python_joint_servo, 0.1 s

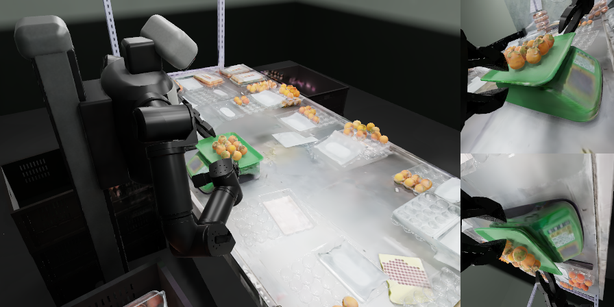R joints 2 -36 36 -123 84 -23 32, 339 46 122, 47 70 -54, -2 62 79, 33. L joints 14 49 22 -93 -90 -69 13, 381 327 119, 48 -68 -56, -3 62 -79, 33. Camera -179 -940 919, 39 75 -54, 89 -46 0
right.servo_j([0.036, -0.620, 0.621, -2.154, 1.465, -0.400, 0.562])
right.gripper.move(0.033)
left.servo_j([0.245, 0.849, 0.389, -1.616, -1.565, -1.207, 0.235])
left.gripper.move(0.033)

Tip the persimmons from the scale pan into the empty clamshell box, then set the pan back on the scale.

right.servo_j([0.015, -0.593, 0.638, -2.121, 1.478, -0.402, 0.559])
right.gripper.move(0.028)
left.servo_j([0.224, 0.834, 0.361, -1.612, -1.580, -1.191, 0.235])
left.gripper.move(0.028)
